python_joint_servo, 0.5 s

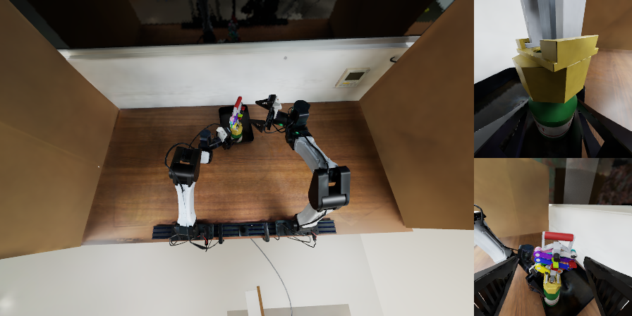R joints 5 105 74 27 -60 -2, 471 -60 314, 42 91 -3, 91 -42 1, 96. L joints -10 135 67 53 49 14, 500 33 70, 49 -85 -18, -87 -50 -1, 66. Camera 28 26 910, 37 0 -93, -4 -100 -1
right.servo_j([0.088, 1.834, 1.290, 0.479, -1.055, -0.041])
right.gripper.move(0.096)
left.servo_j([-0.172, 2.363, 1.169, 0.922, 0.861, 0.245])
left.gripper.move(0.066)

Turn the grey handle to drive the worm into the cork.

right.servo_j([0.170, 2.007, 1.514, 0.467, -1.013, 0.003])
left.gripper.move(0.025)
